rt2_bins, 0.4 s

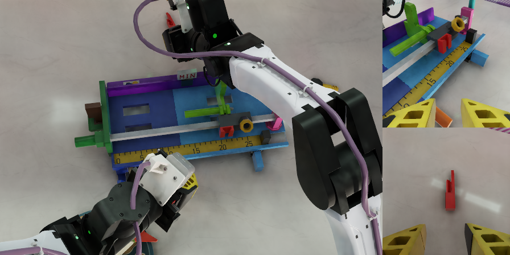R 563 -25 60, 66 33 -68, 42 -91 -3, 33. L 258 -22 94, 66 -64 -39, -70 -71 0, 22. Camera 3 2 859, 40 -5 -91, -3 -100 4

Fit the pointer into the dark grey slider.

0 128 128 128 128 127 129 162 128 128 127 129 129 128 196
